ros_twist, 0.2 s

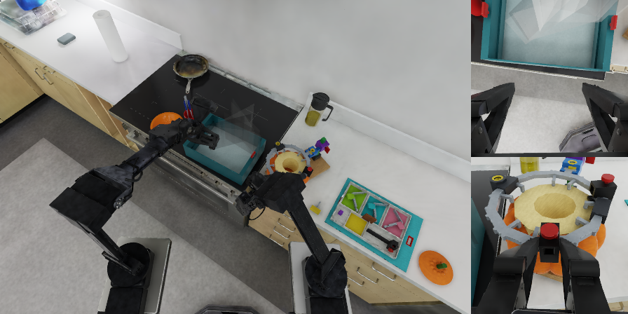R 366 -173 147, 74 -60 -29, -63 -78 1, 22. L 431 109 304, 43 -19 -88, -39 -92 1, 78. Camera -99 -23 1082, 51 2 -86, 5 -100 1

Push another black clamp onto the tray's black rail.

right_twist: {linear: {x: -0.050, y: 0.045, z: -0.002}, angular: {x: 0.06, y: 0.06, z: -0.02}}
right_gripper: {position: 0.000}
left_twist: {linear: {x: 0.000, y: 0.000, z: 0.000}, angular: {x: 0.00, y: 0.00, z: 0.00}}
left_gripper: {position: 0.078}
